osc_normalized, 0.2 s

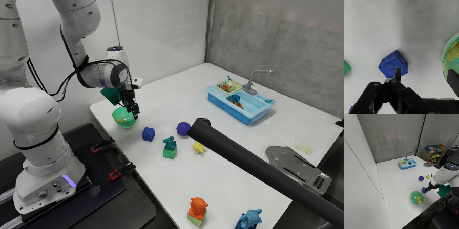R 376 153 157, 5 -4 -100, 2 100 -4, 72. Camera 62 -545 752, 50 60 -63, 77 -64 0

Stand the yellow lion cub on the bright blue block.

[-0.044, 0.174, 0.004, -0.020, -0.001, 0.043, -0.61]
